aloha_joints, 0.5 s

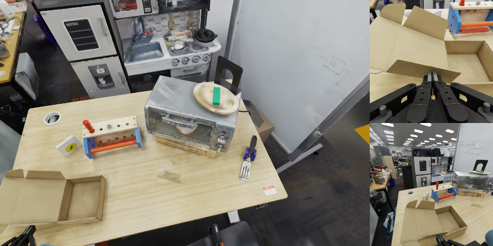R joints -125 -58 109 -168 -140 56, 409 483 134, 79 -21 -57, -25 -97 1, 1. Camera 162 11 914, 51 -20 -84, -35 -94 0
[-2.186, -1.014, 1.907, -2.923, -2.442, 0.980, 0.01]

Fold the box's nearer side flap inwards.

[-2.198, -0.975, 1.885, -3.013, -2.479, 0.927, 0.00]
